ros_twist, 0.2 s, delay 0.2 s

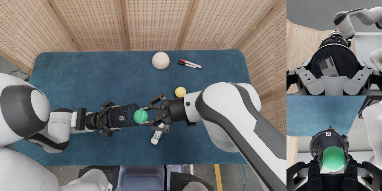R 300 30 337, -14 85 -50, -99 -15 2, 39. L 298 137 267, 12 -86 50, -99 -13 0, 81. Camera 181 18 880, 34 5 -94, 11 -99 -1

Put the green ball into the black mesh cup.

right_twist: {linear: {x: -0.004, y: 0.023, z: -0.010}, angular: {x: 0.00, y: 0.00, z: 0.00}}
right_gripper: {position: 0.000}
left_twist: {linear: {x: 0.000, y: 0.000, z: 0.000}, angular: {x: 0.00, y: 0.00, z: 0.00}}
left_gripper: {position: 0.041}
